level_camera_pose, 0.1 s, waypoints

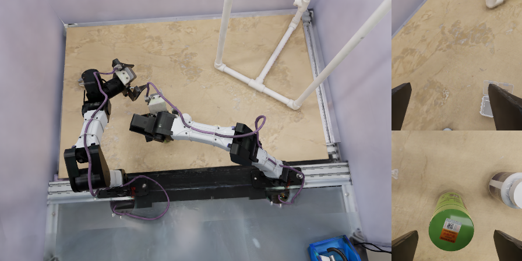R -125 1096 312, -9 87 48, 97 -4 25, 82. L -221 1028 503, 74 23 63, 59 23 -77, 86. Camera 1215, -1 96 27, 100 1 0
R469774328491587548597496525082 L445757376574523563559523423086

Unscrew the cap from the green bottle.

R467777328490587548597498525082 L445757376574523563559522422087
